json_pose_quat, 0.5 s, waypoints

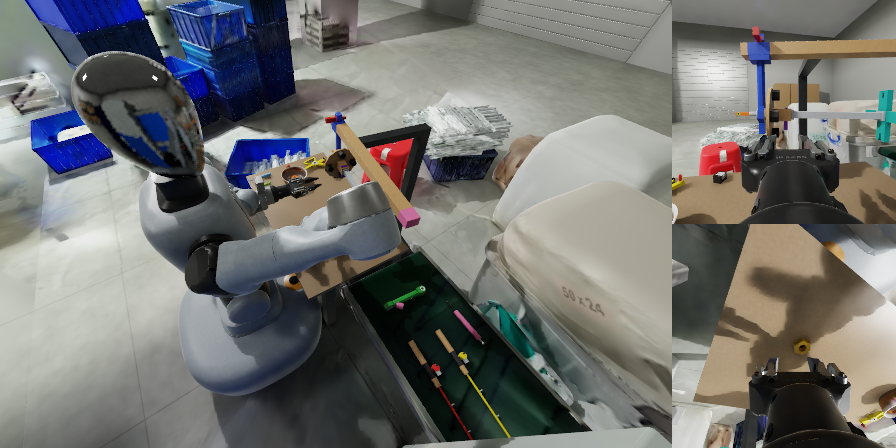R 359 -36 453, 36 34 -87, -50 86 13, 52. L 420 190 585, 99 -14 2, -14 -99 -1, 40. Camera 75 -585 1304, 32 57 -76, 87 -49 0
{"right": {"position": [0.359, -0.036, 0.453], "rotation": [0.222, -0.237, 0.938, 0.124], "gripper": 0.052}, "left": {"position": [0.420, 0.190, 0.585], "rotation": [0.045, 0.697, -0.050, 0.714], "gripper": 0.040}}

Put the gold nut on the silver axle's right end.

{"right": {"position": [0.342, -0.015, 0.456], "rotation": [0.247, -0.290, 0.921, 0.077], "gripper": 0.053}, "left": {"position": [0.419, 0.190, 0.585], "rotation": [0.046, 0.697, -0.051, 0.714]}}
